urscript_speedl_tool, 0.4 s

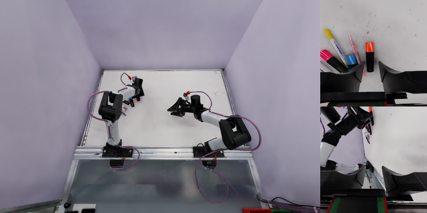R 68 848 425, -85 41 33, 43 90 -2, 56. L -194 943 622, -17 81 56, 95 -2 31, 47. Camera 975, -1 88 48, 100 1 0

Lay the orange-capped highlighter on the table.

speedl(in_tool([0.000, 0.000, 0.000, 0.00, 0.00, 0.00]), a=5) # right
rq_move(94) # right
speedl(in_tool([-0.020, -0.006, 0.019, 0.05, -0.04, 0.01]), a=5) # left
rq_move(119) # left
